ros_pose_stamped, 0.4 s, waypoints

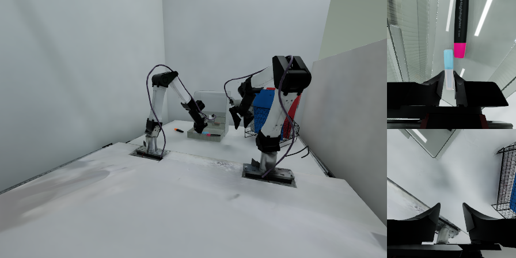R 224 -162 147, 32 32 -89, 70 -71 0, 59. L 365 127 33, 43 -37 -82, -90 -23 -37, 21. Camera -700 -224 399, 89 34 -29, 36 -93 0
right_pose: {position: {x: 0.2243, y: -0.1621, z: 0.1471}, orientation: {x: -0.900, y: -0.368, z: -0.215, w: 0.089}}
right_gripper: {position: 0.0591}
left_pose: {position: {x: 0.3650, y: 0.1272, z: 0.0330}, orientation: {x: -0.724, y: 0.622, z: -0.296, w: 0.001}}
left_gripper: {position: 0.0209}

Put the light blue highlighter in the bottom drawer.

right_pose: {position: {x: 0.2239, y: -0.1619, z: 0.1466}, orientation: {x: -0.898, y: -0.373, z: -0.216, w: 0.088}}
right_gripper: {position: 0.0596}
left_pose: {position: {x: 0.3646, y: 0.1265, z: 0.0330}, orientation: {x: -0.726, y: 0.621, z: -0.295, w: 0.000}}
left_gripper: {position: 0.0330}
